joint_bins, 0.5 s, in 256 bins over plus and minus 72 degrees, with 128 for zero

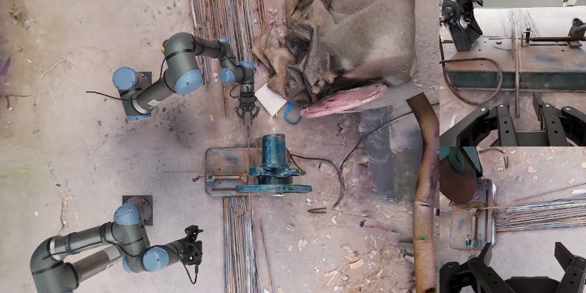R joints -73 -55 -112 -78 82 16, 374 -395 545, 45 -2 -89, -3 -100 1, 87. L joints -72 -134 -106 -67 26 129, 592 129 116, 3 -94 -35, -100 -3 0, 34. Camera 502 -28 2009, -3 2 -100, 100 -1 -3

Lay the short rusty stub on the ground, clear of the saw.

128 128 128 128 128 128 255 128 126 130 124 127 131 99
